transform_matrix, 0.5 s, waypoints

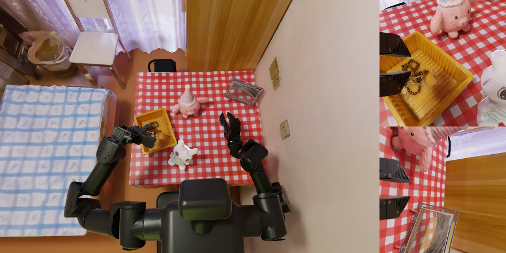R 516 -194 158, 87 6 -49, 7 -100 0, 25. L 445 235 161, 44 -27 -86, -75 42 -51, 27. Camera 71 36 1221, 34 -2 -94, -6 -100 0
right matrix: 0.485 0.072 0.872 0.516 0.034 -0.997 0.064 -0.194 0.874 -0.001 -0.486 0.158; gripper: 0.025
left matrix: -0.498 -0.747 0.440 0.445 -0.867 0.421 -0.266 0.235 0.013 -0.514 -0.858 0.161; gripper: 0.027

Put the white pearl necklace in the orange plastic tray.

right matrix: 0.484 0.074 0.872 0.516 0.036 -0.997 0.065 -0.194 0.874 0.000 -0.485 0.159; gripper: 0.028
left matrix: -0.500 -0.734 0.460 0.445 -0.866 0.421 -0.270 0.236 0.005 -0.533 -0.846 0.174; gripper: 0.028
